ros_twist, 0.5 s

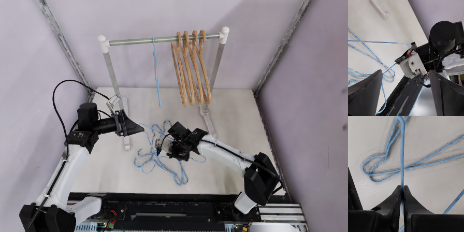R 219 -33 121, 5 40 -92, 100 -8 2, 3. L 274 140 305, 43 -87 -25, -49 -46 74, 66. Camera -116 -4 958, 57 0 -82, 1 -100 1

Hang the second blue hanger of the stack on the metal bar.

right_twist: {linear: {x: -0.046, y: -0.046, z: 0.030}, angular: {x: 0.01, y: 0.02, z: 0.71}}
right_gripper: {position: 0.000}
left_twist: {linear: {x: -0.046, y: 0.038, z: -0.073}, angular: {x: 0.43, y: -0.39, z: -0.42}}
left_gripper: {position: 0.066}
